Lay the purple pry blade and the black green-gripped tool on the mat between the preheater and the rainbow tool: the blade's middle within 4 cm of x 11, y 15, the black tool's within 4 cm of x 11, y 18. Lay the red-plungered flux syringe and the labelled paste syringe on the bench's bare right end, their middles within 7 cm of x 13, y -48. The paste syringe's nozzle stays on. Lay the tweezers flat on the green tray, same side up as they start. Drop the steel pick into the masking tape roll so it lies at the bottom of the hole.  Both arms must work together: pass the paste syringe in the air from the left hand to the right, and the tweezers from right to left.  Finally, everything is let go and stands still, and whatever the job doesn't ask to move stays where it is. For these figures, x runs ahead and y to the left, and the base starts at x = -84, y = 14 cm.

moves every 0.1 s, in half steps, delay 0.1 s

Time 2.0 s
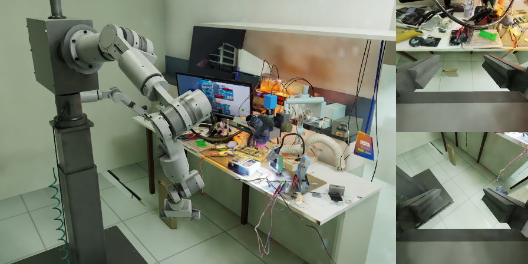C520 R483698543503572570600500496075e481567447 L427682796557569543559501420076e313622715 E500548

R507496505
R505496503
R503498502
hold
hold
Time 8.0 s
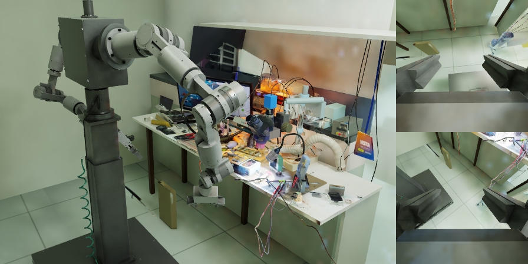C520 R509698567503571570600500496075e506567470 L419697691549582529551500414076e312613702 E500548

B520504500
B520503500
B520503501
B520503501
B520504500
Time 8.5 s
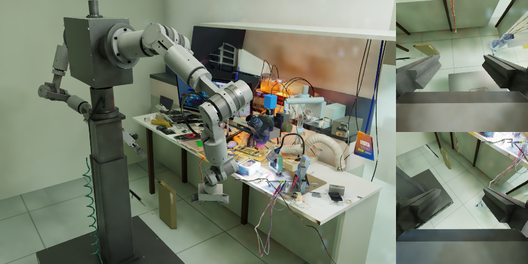C520 R513698571503571570600500496075e511567474 L424697695549582529551500414076e316613706 E500548

B520504500
B520504501
B520503501
B520503500
B520503500
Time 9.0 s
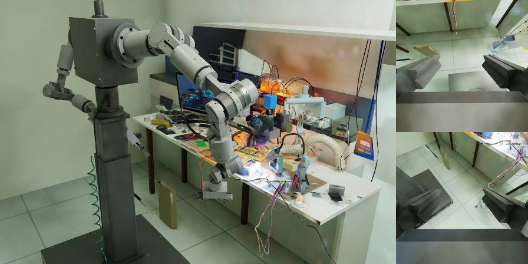C520 R517698575503571570600500496075e515567478 L428697699549582529551500414076e320613710 E500548

B520504501
B520504500
B520504500
B520504500
B520503501
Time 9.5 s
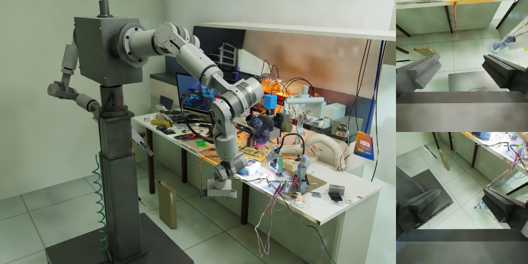C520 R522698580503571570600500496075e520567483 L433697704549582529551500414076e325613715 E500548

B520503501
B520503500
B520503500
B520504501
B520504501
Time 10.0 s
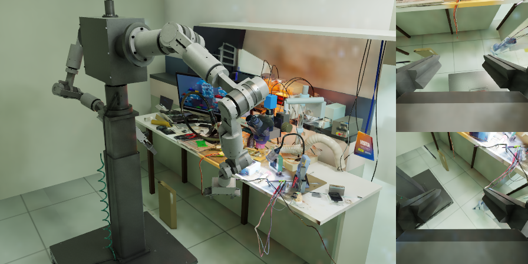C520 R526698583503571570600500496075e524567487 L437697707549582529551500414076e329613719 E500548

B520504500
B520504500
B520503500
B520503501
B520503501
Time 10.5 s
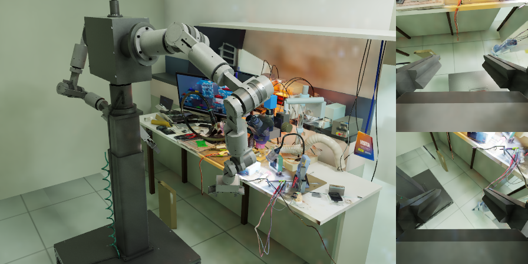C520 R530698588503571570600500497075e528567491 L441697712549582529551500414076e333613723 E500548

B520504500
B520504500
B521504500
B521503501
B521503501
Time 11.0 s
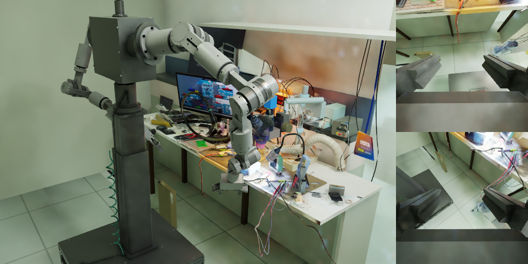C520 R535698592503571570600500497075e533567495 L445697716549582529551500414076e338613727 E500548

B520503500
B520504500
B520504500
B520504500
B520504501
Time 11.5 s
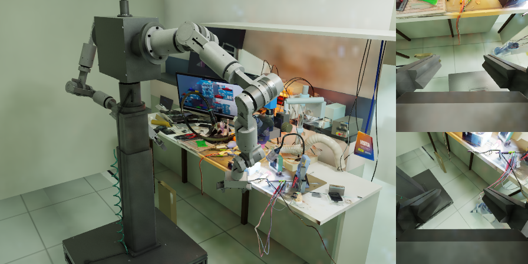C520 R539698596503571570600500497075e538567500 L450697720549582529551500414076e342613731 E500548

B520503501
B520503501
B520503500
B520503500
B520504500
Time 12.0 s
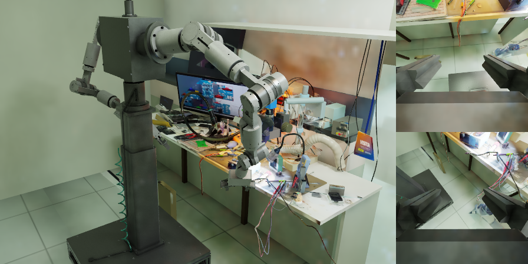C520 R544698601502571570600500497075e542567504 L454697724549582529551500414076e347613735 E500548

B520504501
B520504501
B520504500
B520503500
B520503500
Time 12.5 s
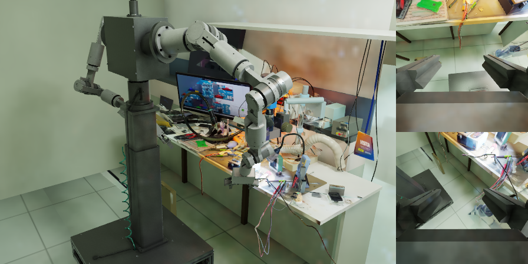C520 R548698605502571570600500497075e546567508 L459697728549582529551500414076e351613740 E500548

B520503500
B520504500
B520504501
B520504500
B520503501
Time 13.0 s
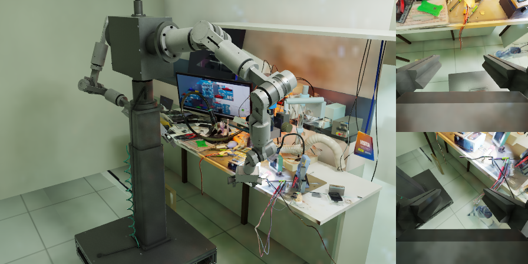C520 R553698609502571570600500497075e551567512 L463697733549582529551500414076e355613744 E500548

B520503500
B520503500
B520504500
B520504501
B520504501
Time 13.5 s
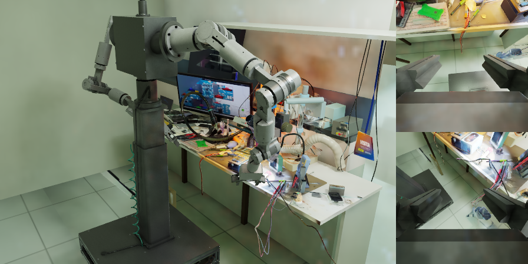C520 R557698613502571570600500497075e555567517 L467697737549582529551500414076e360613748 E500548

B520504501
B520503500
B520503500
B520503500
B520503500
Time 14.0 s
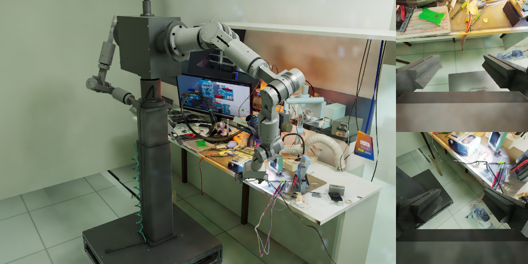C520 R561698618502571570600500497075e560567521 L472697741549582529551500414076e364613752 E500548

B521504501
B521504501
B521504500
B520504500
B520503500
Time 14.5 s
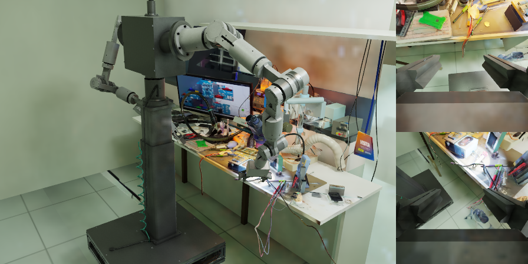C520 R566698622502571570600500497075e564567525 L476697745549582529551500414076e368613756 E500548

B520503501
B520503501
B520504500
B520504500
B520504501
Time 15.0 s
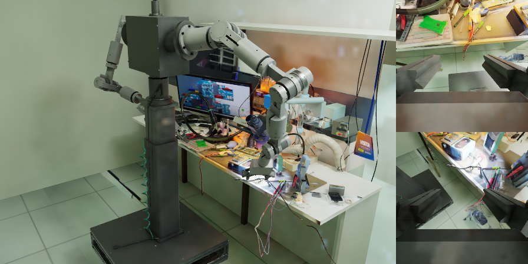C520 R570698626502571570600500497075e569567529 L480697750549582529551500414076e373613760 E500548

B520503501
B520503500
B520503500
B520504501
B520504500
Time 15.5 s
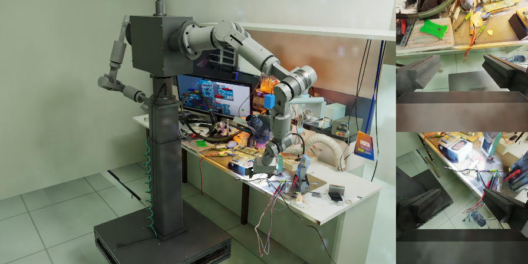C520 R575698630502571570600500497075e573567534 L485697754549582529551500414076e377613764 E500548

B515503500
B510502501
B506502500
hold
hold
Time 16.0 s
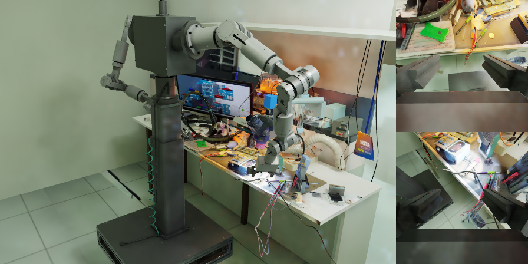C520 R577698633502571570600500497075e576567536 L487697757549582529551500414076e380613767 E500548

hold
hold
R500500500500500500460 L500502500498500499460
R500500500500500500460 L500502500500500500460
R500500500500500500460 L500500500500500500462
R500500500500500500477 L500500500500500500482
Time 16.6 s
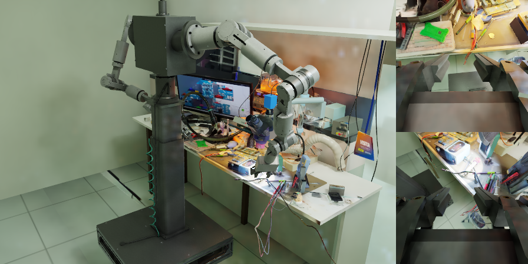C520 R577698633502571570600500497037e576567537 L487697757549582529552500414038e380613767 E500548

hold
hold
hold
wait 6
R495502506502502501500e491508499
R484506525503504502500e477522501
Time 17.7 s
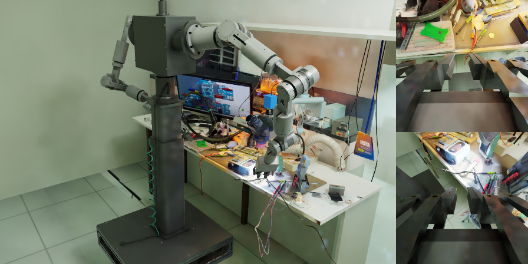C520 R578698634503571570600500497021e575568537 L487697757549582529552500414027e380613767 E500548

R470512548506508502500e462542505
R458514568509512501500e441560509
R456512587511518505500e422570515
R462506599512522504500e405576522
R472500606513526499500e386580531
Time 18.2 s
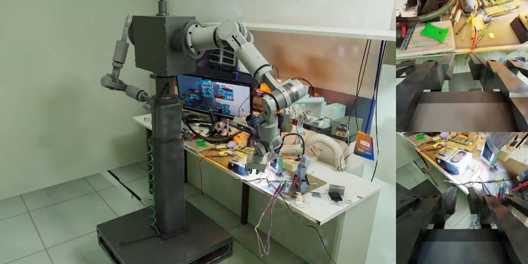C520 R569700654511565575599503483021e557583541 L487697757549582529552500414027e380613767 E500548

R487494602512536501500e372576543
R507488592510542500500e361568552
R526480573511546498500e354556561
R539478548509554501500e352542570
R551478518504556501500e363528576
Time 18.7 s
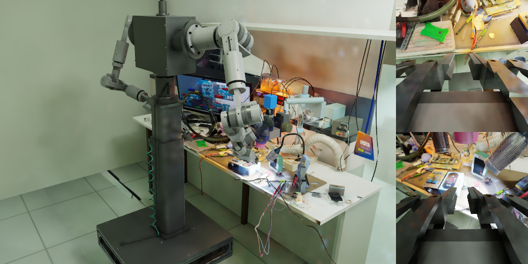C520 R572697674538558572586506450021e526598553 L487697757549582529552500414027e379613767 E500548

R554480490501554496500e368514579
R548484468500556500500e375502582
R539486449497552500500e389492580
R528488441497546500500e408486572
R521492441496536499500e430484558
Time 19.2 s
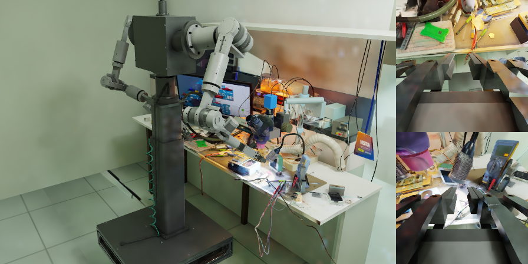C520 R587692666571557542548505412021e493600573 L487697757549582529552500414027e380613767 E500548

R510496453497526500500e450486545
R503498472497516500500e471492526
R500498490497506500500e490498510
hold
hold
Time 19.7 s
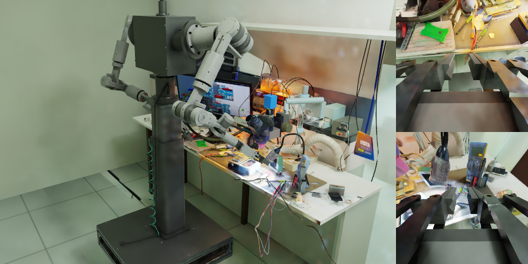C520 R588691659575558531536503407021e484598581 L487697757549582529552500414027e380613767 E500548

hold
hold
R502512501502502501500e502506507
R508538503500508503500e515522523
R514564508499516504500e530540544
R521580515499520504500e540550564
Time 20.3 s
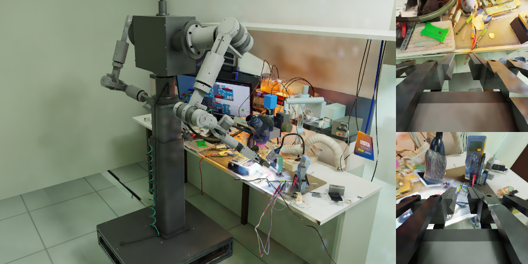C520 R590696659576559527531504405021e486601585 L487697757549582529552500414027e380613767 E500548

R528578530500522503500e549554578
R533566539501522498500e555552584
R539546548502520494500e555544587
R538526553503516492500e548534580
R531510545503510492500e537522564
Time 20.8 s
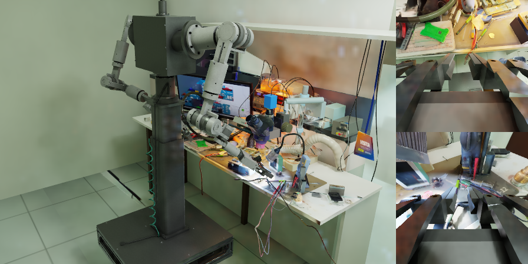C520 R598714667580558512511506401021e498613604 L487697757549582529552500414027e380613767 E500548

R520502530502506494500e522512538
R509500514e509504514
R502500504
hold
hold
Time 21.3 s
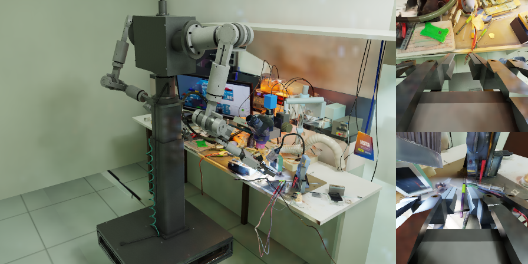C520 R601714672583555509507507400021e503616612 L487697757549582529552500414027e380613767 E500548

hold
R503502500500498503500
R503504500
R502506497499500504500
R503506500498500506500e523508479
R503504500e530512472
R504504501500498503500
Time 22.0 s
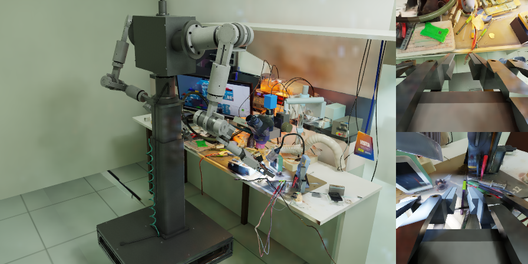C520 R601716672580559510507507400021e505617610 L487697757549582529552500414027e380613767 E500548

R504506498501498506500
R503506500
R504506498499500504500e523508485
R503506500498500506500e529508481
R504504501
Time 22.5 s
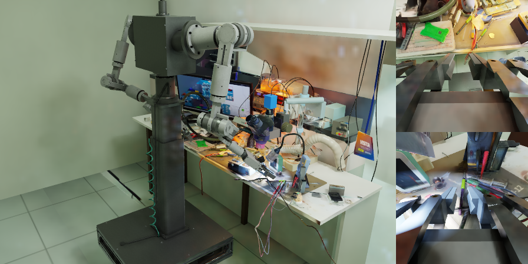C520 R602718672577563510508507401021e509618607 L487697757549582529552500414027e380613767 E500548

R504504501500500503500
R502506501501500506500
R503506500501500506500e523506485
R504506501499500504500e529508484
R506506499499500504500
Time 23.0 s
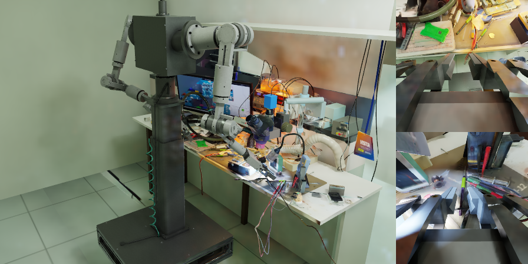C520 R603719672575566510507507401021e513619604 L487697757549582529552500414027e380613767 E500548

R504504501499500504500
R502506501499500504500
R503506502499500504500e521504491
R503506502499500504500e525506489
R504506501500500503500
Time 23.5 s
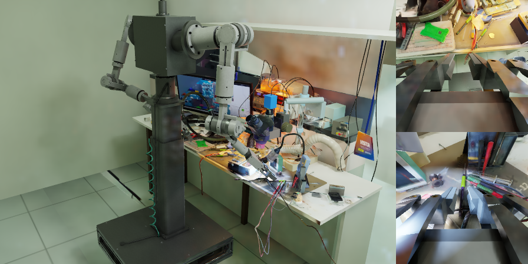C520 R603720672572569510507507400021e517620603 L487697757549582529552500414027e380613767 E500548

R504506501502500504500
R503504500499500504500
R503504500499500504500
R503506502
R503506502499500504500e521504495
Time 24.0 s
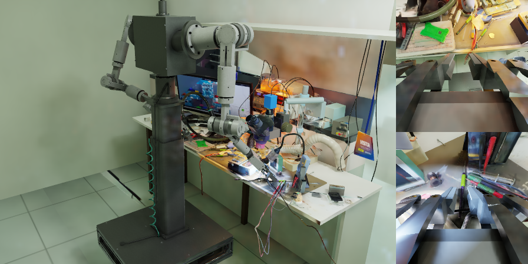C520 R604722673569571510507507400021e520620602 L487697757549582529552500414027e380613767 E500548

R503504502e523504492
R504506501499500504500
R504504501
R502504501
R500506500
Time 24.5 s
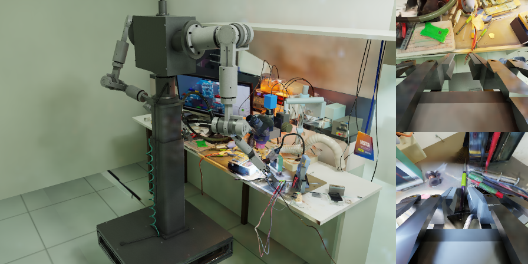C520 R605723673567574510507507400021e523621602 L487697757549582529552500414027e380613767 E500548

R502504501
R500506500
R500506500
hold
R500504500e511502495
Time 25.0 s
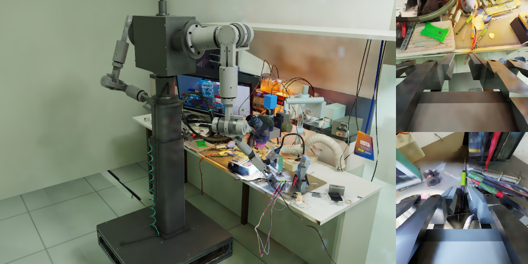C520 R605724673567574509506507400021e524621603 L487697757549582529552500414027e380613767 E500548

R500506500e512502497
R500500500
R500500500
hold
R500498500
R498498499
hold
R500498500
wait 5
R500500500500500500494
R500500500500500500494
